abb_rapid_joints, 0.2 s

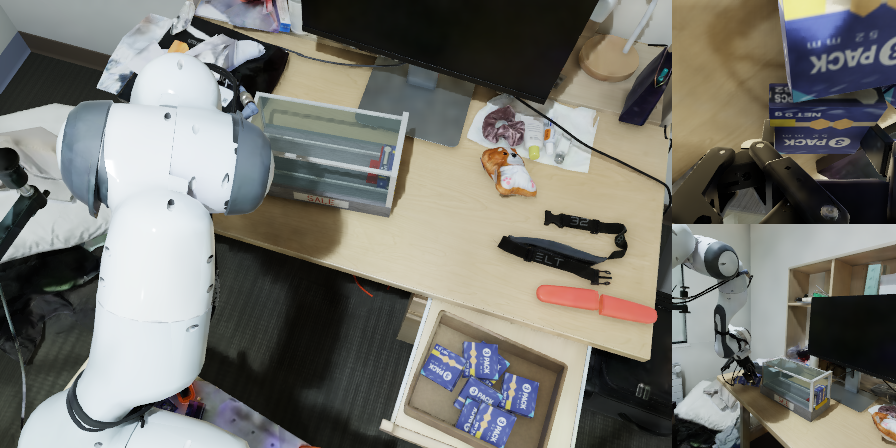R joints 9 48 24 -109 -90 145 143, 548 308 30, 44 -14 -89, 57 81 15, 65. Camera 49 -212 1122, 39 17 -90, 40 -92 0
MoveAbsJ [9.3,48.2,23.5,-109.4,-90.3,144.9,142.9], vmax, fine, tool0;
g_MoveTo 65.0;

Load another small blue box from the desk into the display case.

MoveAbsJ [9.2,48.0,23.7,-109.6,-89.4,144.8,142.0], vmax, fine, tool0;
g_MoveTo 64.6;
